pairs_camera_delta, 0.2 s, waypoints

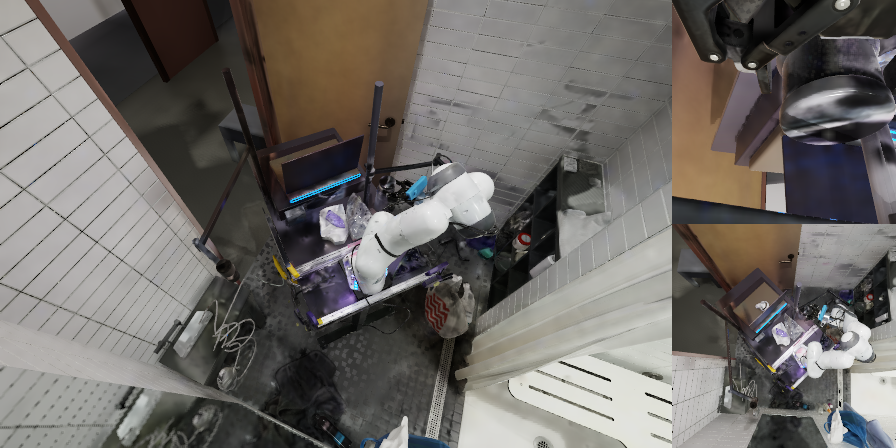R 251 -181 1426, -73 -45 51, -67 61 -42, 86. Camera 1276, 0 -54 -84

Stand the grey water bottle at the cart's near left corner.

position x=-11 y=-4 z=+4 rotation rx=+1.1 ry=+0.6 rz=-0.5 grip=-1
